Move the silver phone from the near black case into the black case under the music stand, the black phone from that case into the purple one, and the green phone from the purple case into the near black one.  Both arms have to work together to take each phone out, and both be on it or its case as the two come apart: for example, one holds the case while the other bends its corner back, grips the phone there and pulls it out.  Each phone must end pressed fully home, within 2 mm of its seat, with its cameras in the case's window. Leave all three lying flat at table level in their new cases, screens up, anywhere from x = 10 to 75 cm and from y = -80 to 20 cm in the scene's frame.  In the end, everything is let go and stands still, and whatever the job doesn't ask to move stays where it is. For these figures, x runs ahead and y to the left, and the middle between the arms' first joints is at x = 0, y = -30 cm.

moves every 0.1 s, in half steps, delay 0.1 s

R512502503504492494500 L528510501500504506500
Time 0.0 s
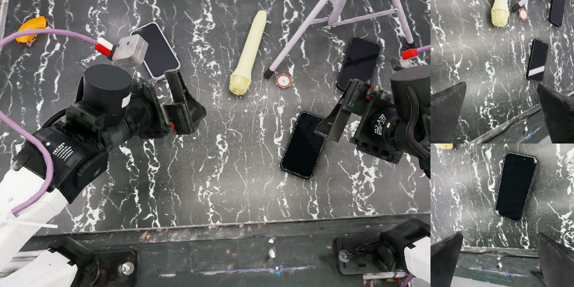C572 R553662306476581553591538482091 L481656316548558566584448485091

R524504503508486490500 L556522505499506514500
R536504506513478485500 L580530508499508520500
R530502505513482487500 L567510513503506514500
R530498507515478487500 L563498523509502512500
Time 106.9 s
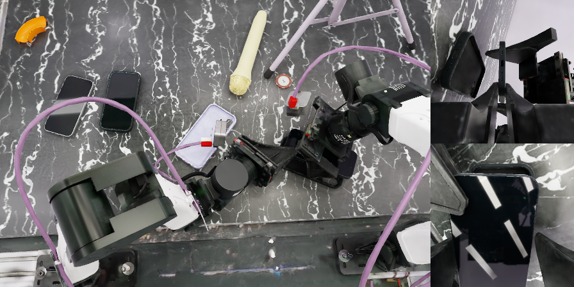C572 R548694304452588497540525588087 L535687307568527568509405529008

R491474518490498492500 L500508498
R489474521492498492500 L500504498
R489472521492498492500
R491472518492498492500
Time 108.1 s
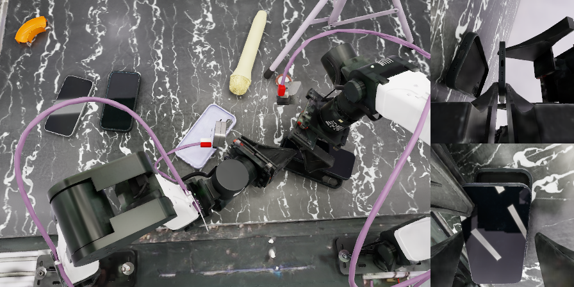C572 R545690307458590490541529586087 L535688306568528568510405529008

hold
hold
hold
hold
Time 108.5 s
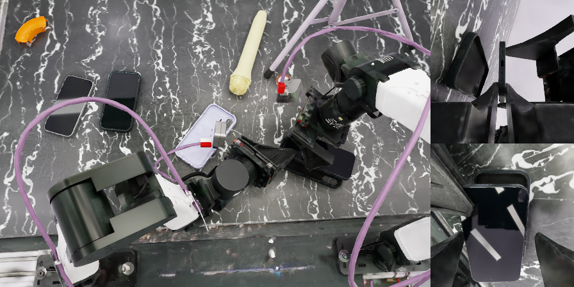C572 R545689307458590489541529586087 L535688306568528568510405529008

hold
R502496498
R504492492
R504492492
R504492494
R502492496
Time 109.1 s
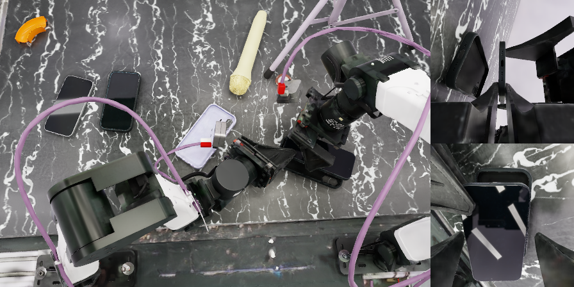C572 R546689306459590488541530586087 L535688306568528568510405529008

R502492496
R502492498
R502492498
R502494498
R502496498
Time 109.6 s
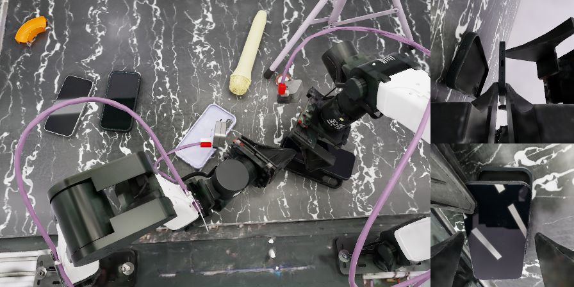C572 R546688306458590489541529586087 L535688306568528568510405529008

hold
R502504496
R502504496
R502504496
R502504496
R502504496
R502504496
R502504496
R502504496
R500504498
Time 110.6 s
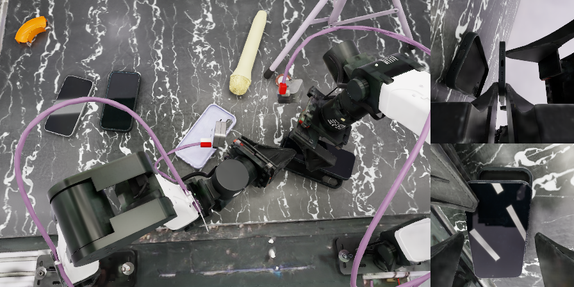C572 R546688306458590490541529587087 L535688306568528568510405529008

R500502498
hold
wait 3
R500500502500502500460
R500500502500502500460
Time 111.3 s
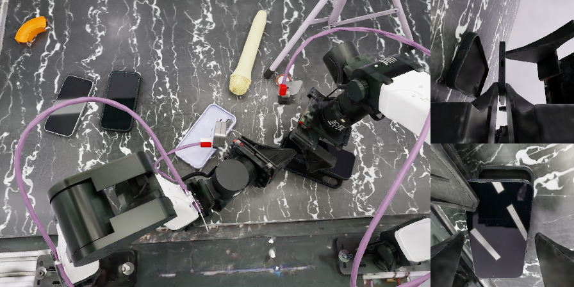C572 R546688306458590489541529587074 L535688306568528568510405529008

R500500500500502500460
R500500502500500500460
R500500500500500500460
R500500502500500500460
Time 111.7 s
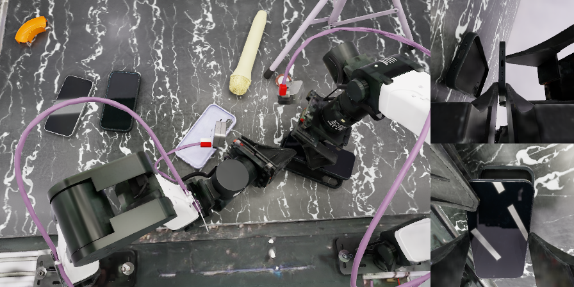C572 R546688306458590489541529587072 L535688306568528568510405529008

L500498502500500500520
L500498502500500500520
L500500502500500500518
L498508500
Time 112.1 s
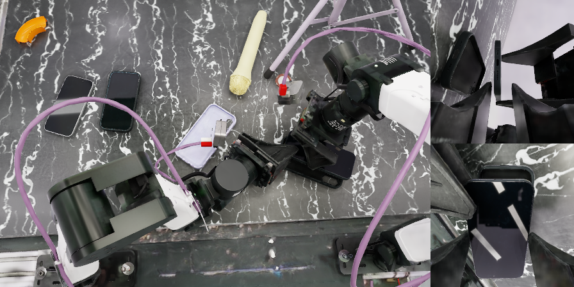C572 R546688306458590489541529587072 L536686307568526568508404528026

L498512500496500504500
L496514500496500506500
L496514500496500506500
L479504485496500506500
L461492470498500506500
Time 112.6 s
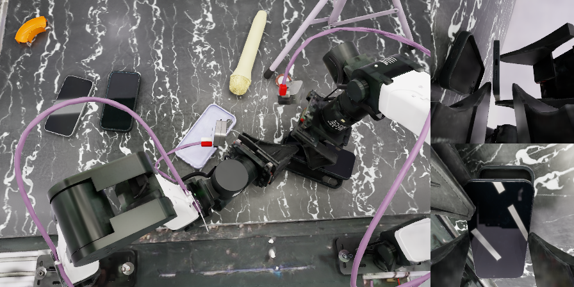C572 R546688306458590489541529587072 L535687307568527568509405529026

L433482471499504512500
L417476480499508516500
L424484492501510520500
R478488505504486502490 L418502508501512528540
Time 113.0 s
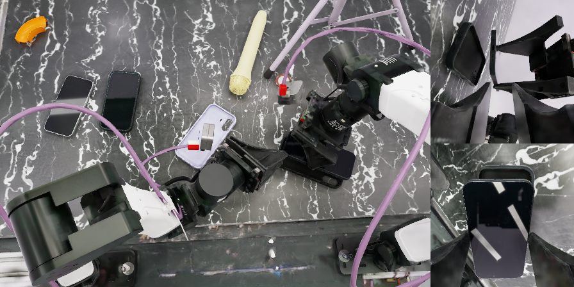C572 R546688306458590489541529587072 L526680303569528567511405528026

R455476510508472502490 L413522512500516538540
R451472514508470504490 L426536504496518538540
R437460521512462505490 L422534504496520540526
R435456521512458505490 L422536500496524542521
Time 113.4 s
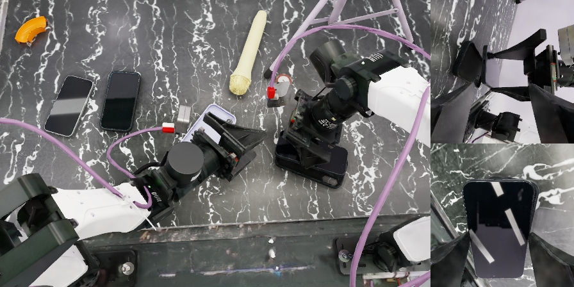C572 R540686307459590487529527592072 L515677309568533565522406525080

R449462514510466504490 L434540495494522538509
R443464511510460504490 L428532498496522538500
R445466511510458504490 L430530497496526538500
R453472510508466502490 L446524495497522530500
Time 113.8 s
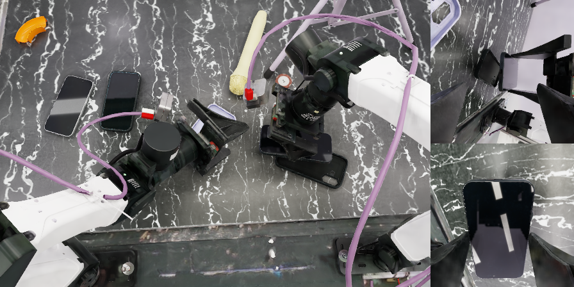C572 R532682309460590483511524597072 L504680310566545560538411525089

R445476513510462504490 L438512505499522530500
R445480509510460502490 L436514503498524532500
R453484512508466502490 L444514499497522528500
R447486513510462504490 L432512507499522530500
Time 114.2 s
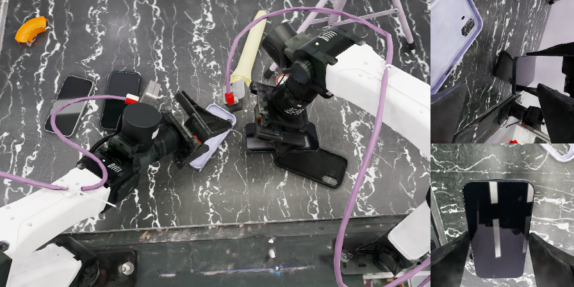C572 R522681312463590479491519598072 L492679315563553557551417522089

R449490512510460502490 L430516501498526534500
R451488512510464502490 L434516501496526532500
R447490513512462505490 L426516506498524532500
R449490512512462505490 L424522500496528534500
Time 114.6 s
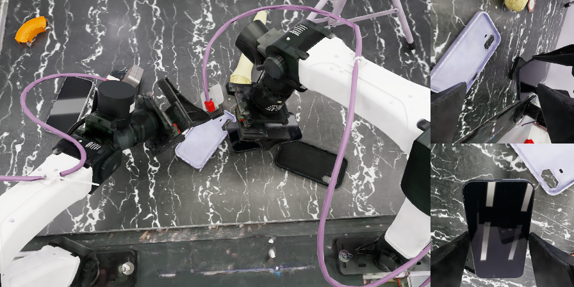C572 R514681313465590475473516595072 L481678319559561553563424517089

R451488514510462502490 L422528500494528534500
R447488515512462503490 L416532506494528536500
R447488511512460503490 L416538502492530536500
R451490510510460502490 L414538502492530536500
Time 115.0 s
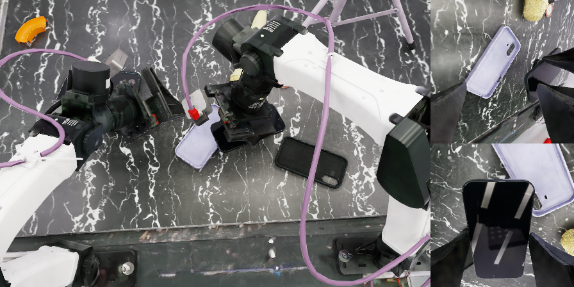C572 R505682316468591473457511589072 L468680323552569549576435511089

R449488510510460502490 L414534502492530536500
R449490512510460502490 L414532504492530536500
R451490510510460502490 L414530504492530534500
R452490508510460502490 L412532504492528534500
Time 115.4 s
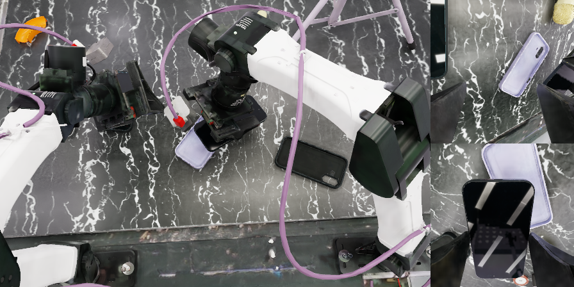C572 R497682318471592472441506580072 L455681328545577545586448502089

R454490508510458502490 L408534504492528536500
R456488508510460500490 L410534504492526536500
R460500506510462500490 L406532507492526538500
R466512502508466498490 L403532509492524538500
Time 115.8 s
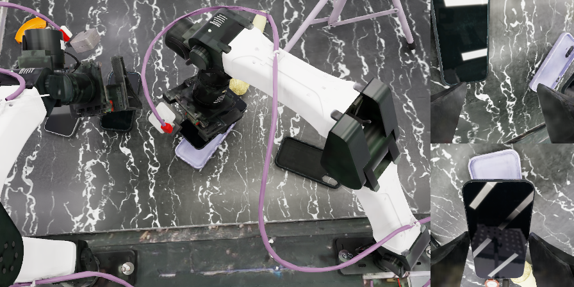C572 R488683320475592471427501569072 L441683332537583541592462493089

R472520499506468498490 L403532509492524538500
R482524499506476498490 L401532509492524538500
R490524500504484500490 L404532507492524538500
R496518500504490500490 L408530508492522534500
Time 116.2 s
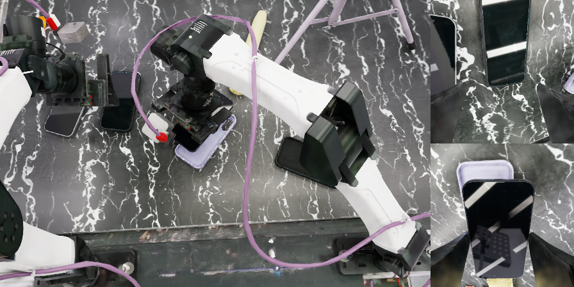C572 R485688320478593470420501561072 L428685336526588540596479484089

R498516500504494500490 L430526501491518526500
R498518500 L440524499491516524500
R498518498 L450524496489514519500
R498516498 L454522498491512518500
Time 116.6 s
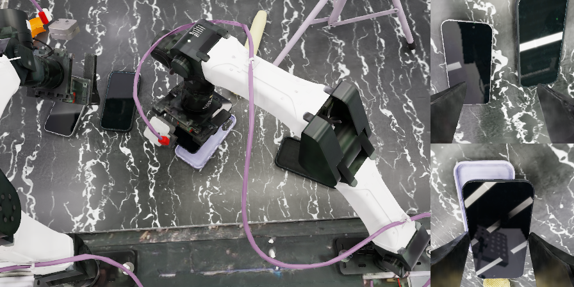C572 R486690320479593470420501560072 L420686338520590539597488478089

R498514498 L456522496489508515500
R498508498 L460522494489508513500
R496504500 L468520494489506511500
R498504498 L470520493490506510500
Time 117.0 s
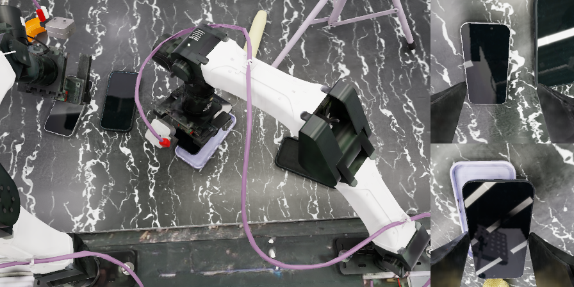C572 R485693321479593470420501560072 L414687340514591538597495474089

R498504498 L472520491490504508500
R500506496 L474520491490504508500
R500504496 L474520491490504508500
R500502496 L482520491490504506500
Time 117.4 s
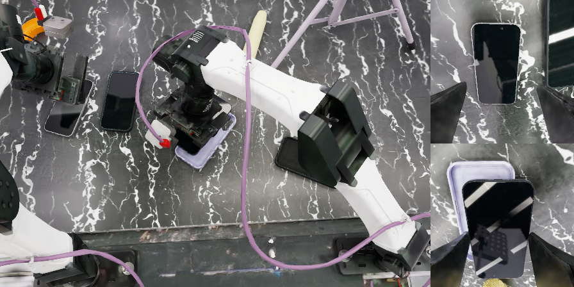C572 R485694321479593470420501560072 L412688341512592538596498473089

L487518489490502504500
R498494498 L491518488490500502500
R498494498 L493516488490500502500
R500494496 L493516488490500500500
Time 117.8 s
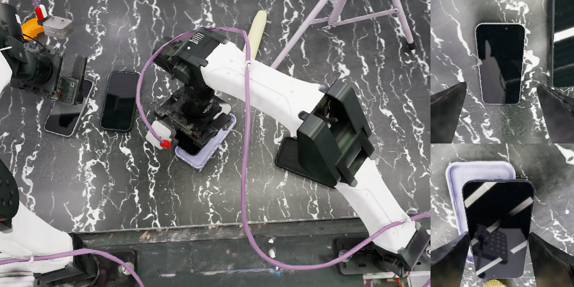C572 R485695321479593470420501559072 L411688341511592538596500472089

R500494496 L493516488490500500500
R500494498 L495516488492500500500
R498490502 L497512488494500500500
R498488504 L500504492
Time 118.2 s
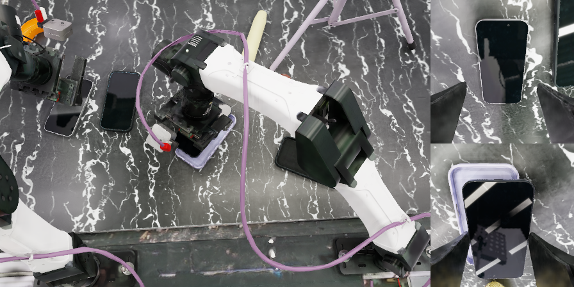C572 R486696320480593470419502559072 L410689340511593535596499472089

R498488504 L500502494
R498488504 L500502496
R498488502
R498488502
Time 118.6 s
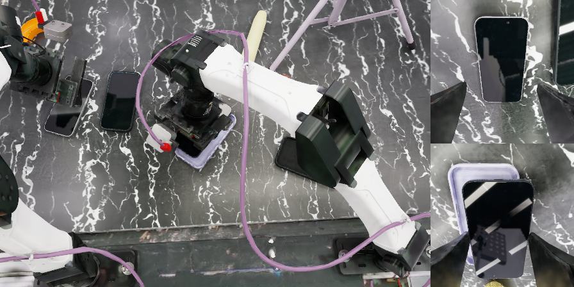C572 R486695320480593470419502559072 L410690339511593534596499472089

R498488502
R498490502
R498490502
R498494502
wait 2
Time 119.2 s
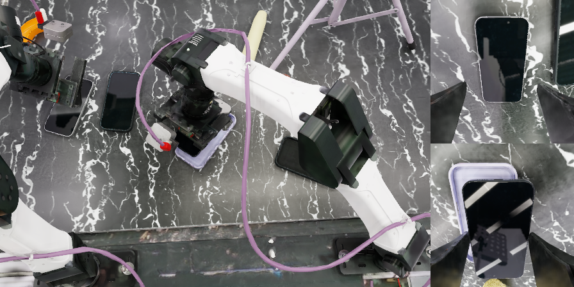C572 R485694320480593471419501559072 L410690339511593534596499472089

hold
R502500494
R507502486
R509504480
R511506475
R507510476
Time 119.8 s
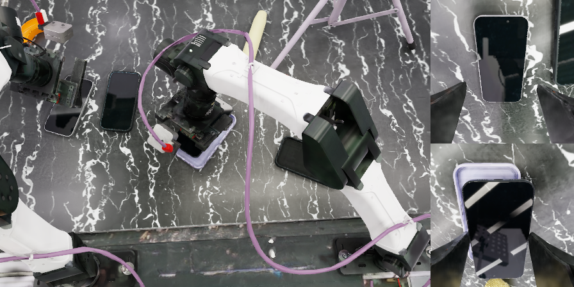C572 R487693318479593471419500558072 L410690339511593534596498472089

R505518480
R505522484
R505524488
R504522490
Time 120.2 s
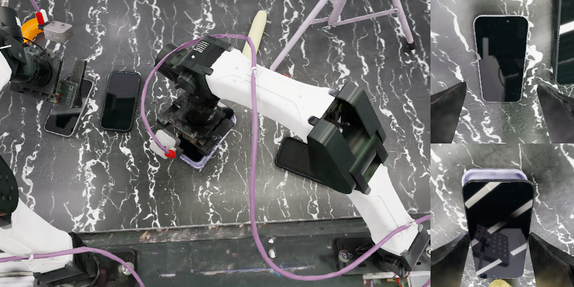C572 R487694317479593471418499557072 L410690339511593534596498472089

R502520492
R502520492
R502516492
R504516490496504496490
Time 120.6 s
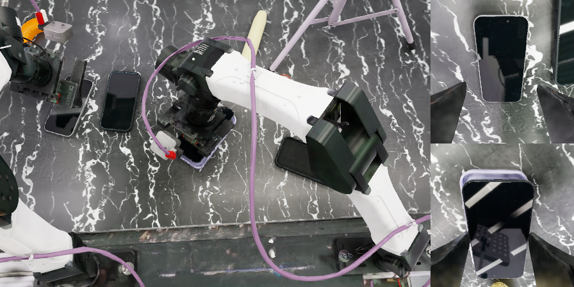C572 R487695317478593472418498558072 L410690339511593534596498472089

R506514490496504496490
R507514488496504496490
R506514490496502496490
R504512490
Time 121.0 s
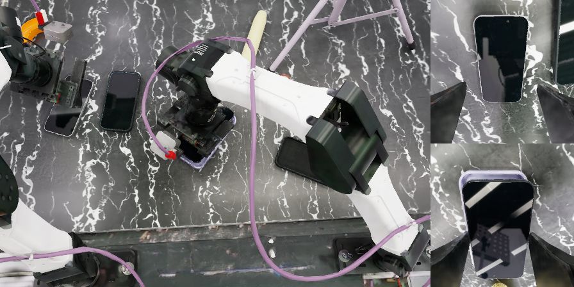C572 R487696316479593471419500558072 L410690339511593534596498472089

R502508494
R500506496
R502506498
hold
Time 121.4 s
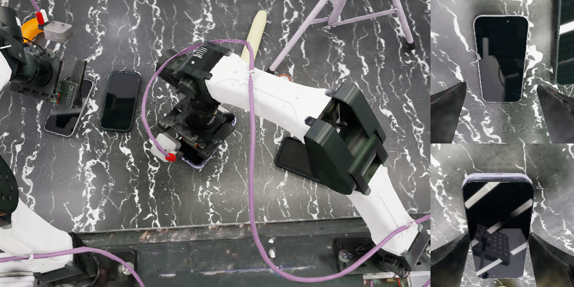C572 R487696316479593471419500559072 L410690339511593534596498472089

hold
R500502500500500500514 L502508508
R500504500500500500508 L501518514504502500500
R502486498498500502508 L501528520
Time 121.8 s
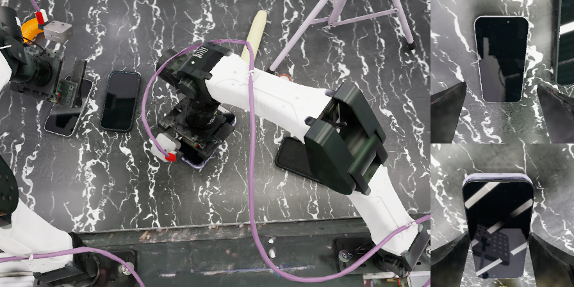C572 R487696316479593471419500559081 L410690340511593535596499472089

R504468496 L503536522504502498500
R504470496 L503532518
R502472496 L503524512
R500476500498500504460 L506514508
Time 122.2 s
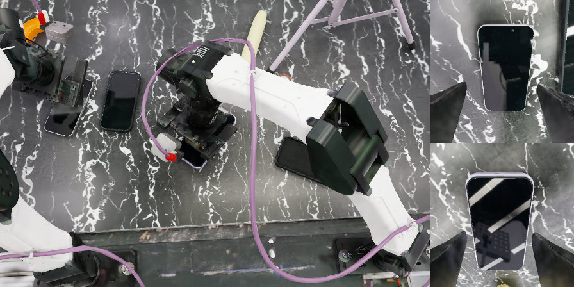C572 R488695315480593470419501559075 L409693342511592537596500472089

R498482502498500504460 L506510506
R496482502498500504470 L506510504
R496482502 L508512502
R496484502 L508510502
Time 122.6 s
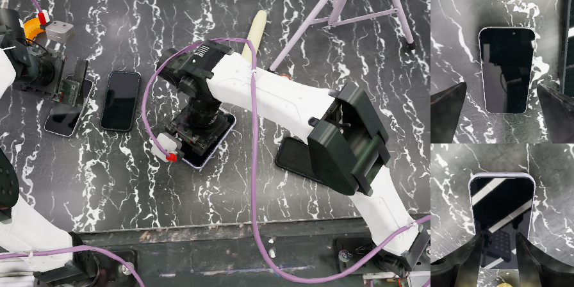C572 R488694315479593470419501559039 L409694342511592537596500472089

R496488502 L506506502
R498494500 L504502500
R500514500
R500532502
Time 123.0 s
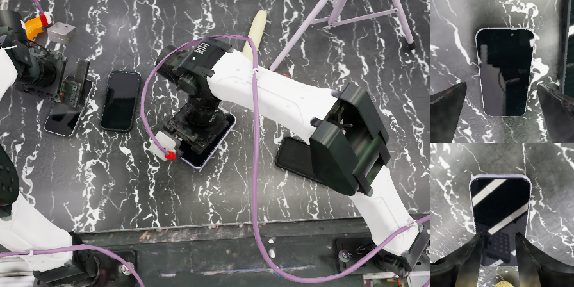C572 R487693315478593469419500559039 L410695342512592536596499472089

R500534502
R502544502 L500508502
R504550502 L500516500
R506546500 L500516500
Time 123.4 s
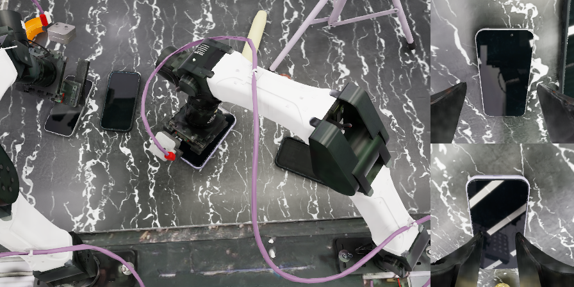C572 R487694315477593470419499559039 L410695343512592537596499471089

R506548500500498496500 L500520498
R508550502 L500520498
R508552502 L500520498
R510556500 L500520498
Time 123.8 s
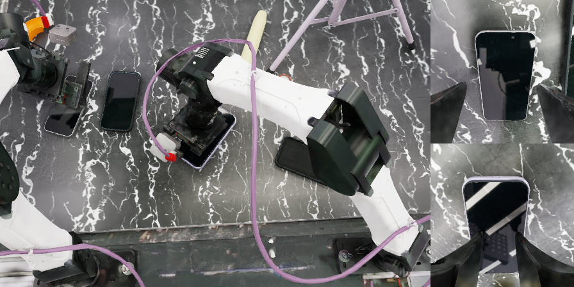C572 R487696315477593470419498558039 L410697342512592537596499472089

R512558501500498494500 L500520498
R512560503500500494500 L498518500
R514562501500500492500 L500516498
R514558501500500492500 L500512498
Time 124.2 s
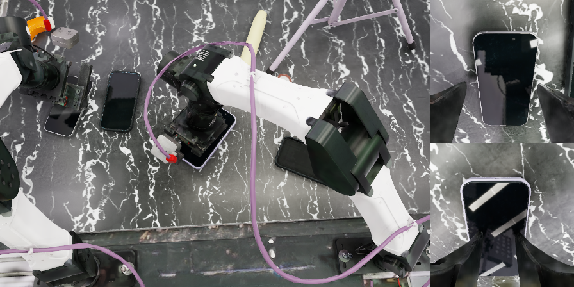C572 R487698315476593471419498558039 L410699343512592537596499472089

R514554501500500492500 L500508498
R514550501500500492500 L500506496
R514552501500500492500 L500506496
R514550501500500492500 L500506496
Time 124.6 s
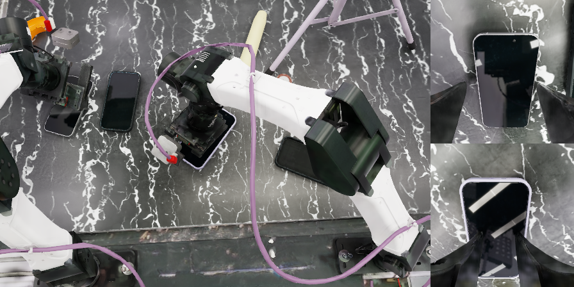C572 R487698315476593471419498558039 L410700343512592537596499472089

R514550501498500492500 L500504498
R514550501498500490500
R514550501498500490500
R514550501498500490500
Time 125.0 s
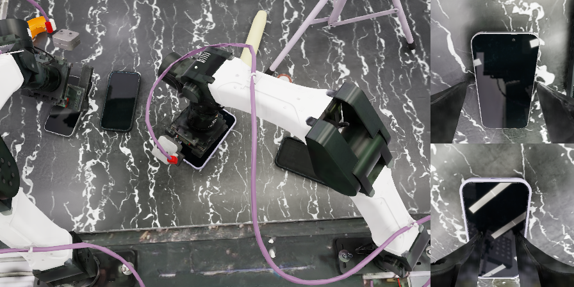C572 R487698315476593471419497558039 L410701342512592537596499472089

R514550501498500490500
R524522501498504490500 L500498498506500498500
R534494502498508490500 L502496496512500497500
R542466502498512490500 L504494496518502495500
R540466504498512492500 L506488500518502495500
R560452505500522492500 L506488500514502493500
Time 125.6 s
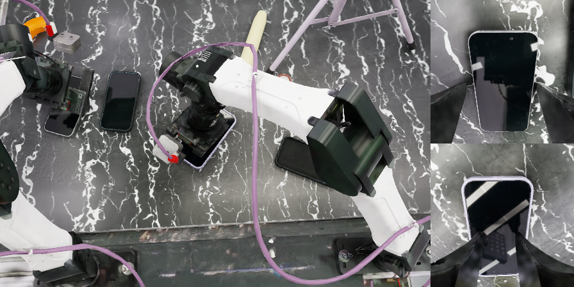C572 R488696315476593471420498560039 L410701342513590542596500471089

R574448506500528492500 L506490500510500494500
R586450502498534492500 L506492500508500494500
R594460509500540492500 L506492498506500496500
R600474509498544492500 L504492498
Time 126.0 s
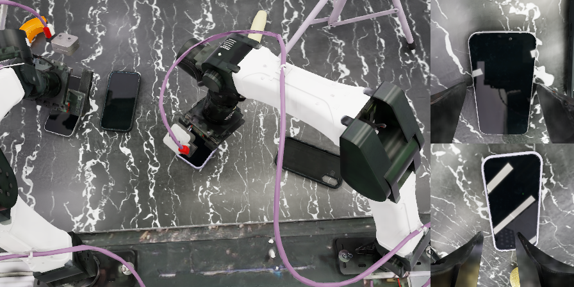C572 R498687316472593474428498569039 L410701342514588545596500471089

R588492506498540492500 L504492498
R586498510500542494500 L502492496502500496460
R583498514502544494500 L502492496502500496460
R575500514502540494500 L502494496502500498460
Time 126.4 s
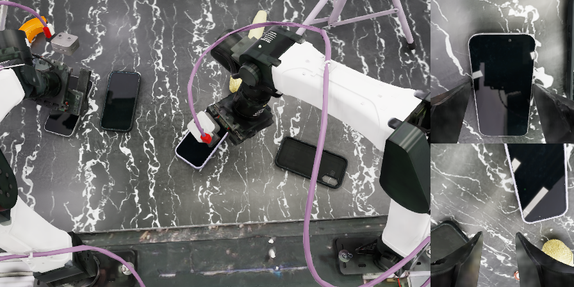C572 R512684316470593478442501582039 L411701342515588546595500470071

R577494518504542496540 L518468491500504498460
R579496516504542496540 L535442488500510498460
R580500512502540496540 L543428486500512498460
R581498514502540494512 L559416489504520498490
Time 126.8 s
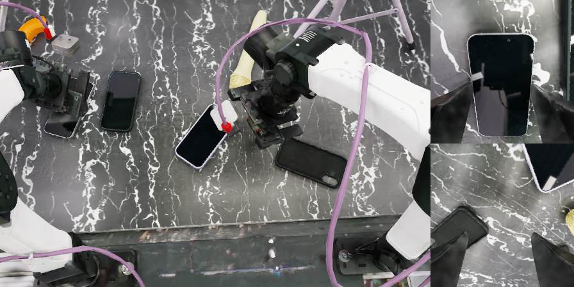C572 R524682316467593484459501591082 L413700339517589542595497469072

R579498514502540494508 L570410495508524500490
R580502512500538494500 L572412500508528500490
R580502510500538494500 L580428498510530500490
R580502510500538494500 L586442496510532500490
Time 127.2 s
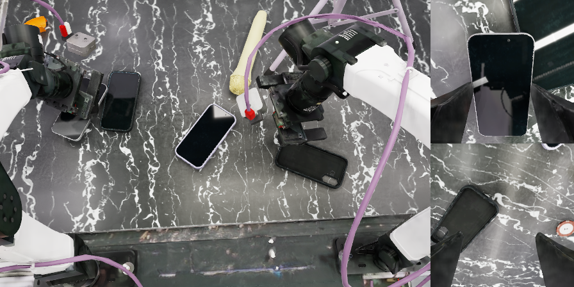C572 R535680318464593491476500597089 L424692337522589540590496457072

R580502508500538494500 L591456490510534500490
R562506507498530494500 L571466491508526500490
R562506507498530494500 L571474485506526500490
R564508505496530494500 L571478485504526500490
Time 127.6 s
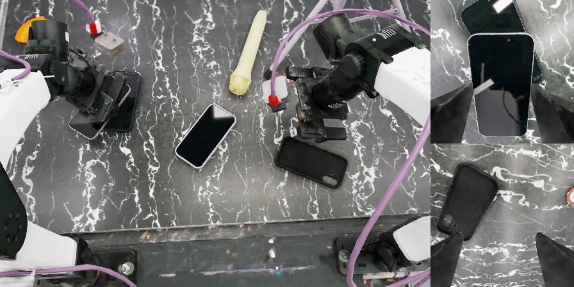C572 R544678320463593497491499600089 L437689335529588537583497444072

R576508502496536494500 L583478482506530500490
R564506501496530494500 L571476487506526500490
R564504499496530494500 L571476485508526500490
R566506497494530494500 L573474488508526498490
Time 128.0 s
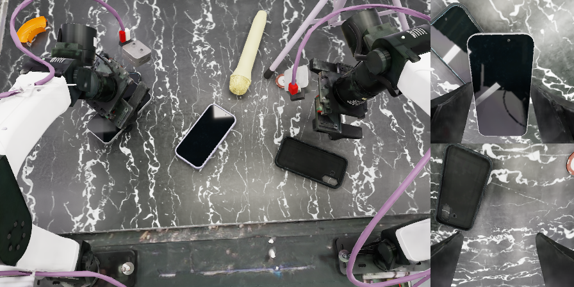C572 R553676321463593503505498600089 L448690332533589532574496433072

R578506496494534494500 L585474486508530498490
R564508493494528494500 L571474489508526498490
R565508491492528494500 L573474490508526498490
R567508491492530494500 L572476492508526498490
